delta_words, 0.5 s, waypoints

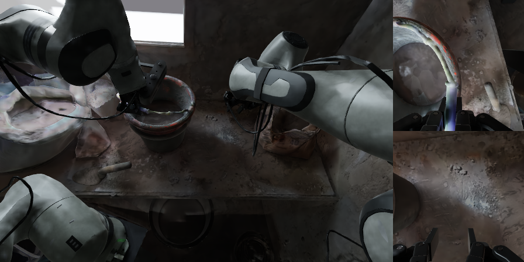R 176 589 523, -19 96 21, 98 20 0, 41. L -157 489 420, 4 100 9, -30 9 -95, 14. Camera 847, 4 82 57, 100 -5 0

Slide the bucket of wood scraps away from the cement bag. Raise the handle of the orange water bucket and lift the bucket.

R right 0 tipaway 0 open 1 L left 14 down 32 near 13 tipaway 1 ccw 1 tipleft 1 close 14
